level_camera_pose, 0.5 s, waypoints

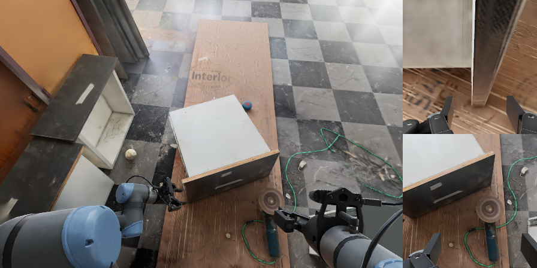R 247 548 83, 4 88 47, 99 1 -10, 88. L -92 1007 221, 68 73 11, 31 -15 -94, 61. Camera 1091, 0 87 50, 100 0 0
R562637271504588547599501490088 L477752305568573511531485406061

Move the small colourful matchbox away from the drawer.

L478755305568573511531485406059
